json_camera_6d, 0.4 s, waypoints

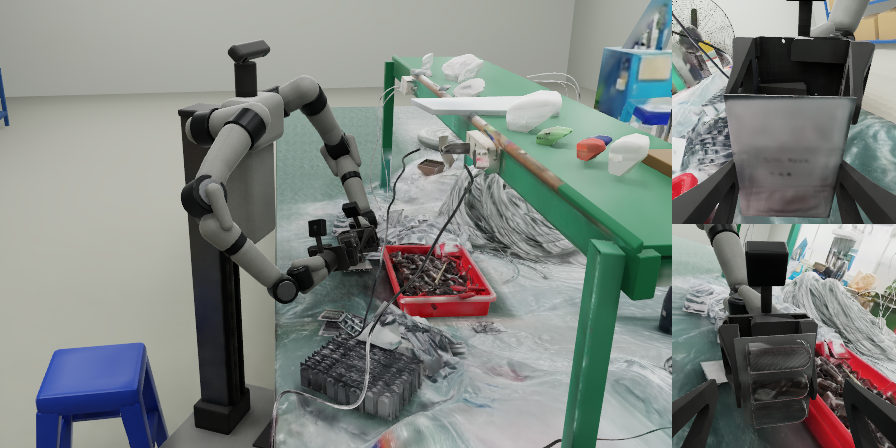R 19 59 1842, 43 -35 83, 85 -15 -50, 80. L 42 72 1885, -29 35 -89, -91 18 37, 58. Camera 840, 0 -94 -34
{"right": {"position": [0.019, 0.059, 1.842], "rotation": [-0.302, -0.924, -0.235, 0.850, -0.150, -0.504], "gripper": 0.080}, "left": {"position": [0.042, 0.072, 1.885], "rotation": [-0.292, -0.920, -0.260, -0.911, 0.184, 0.370], "gripper": 0.058}}

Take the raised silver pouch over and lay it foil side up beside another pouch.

{"right": {"position": [0.012, 0.087, 1.821], "rotation": [-0.085, -0.980, 0.179, 0.907, -0.150, -0.392], "gripper": 0.081}, "left": {"position": [0.022, 0.073, 1.934], "rotation": [-0.515, -0.753, -0.409, -0.768, 0.194, 0.610], "gripper": 0.053}}
